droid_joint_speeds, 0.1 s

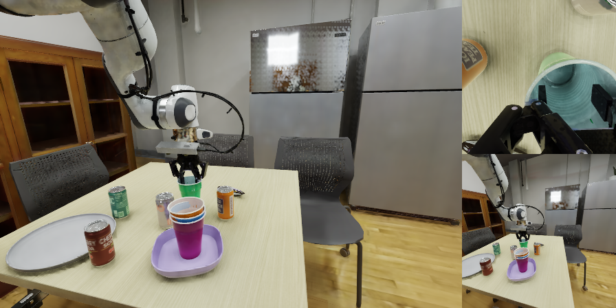R joints 0 48 0 -89 -1 136 -1, 701 6 97, 0 0 -100, 0 100 0, 52. Camera 1 -323 420, 94 23 -26, 23 -97 -3

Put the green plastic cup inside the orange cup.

[0.00, 0.00, 0.00, 0.00, 0.00, 0.00, 0.00, 0.40]
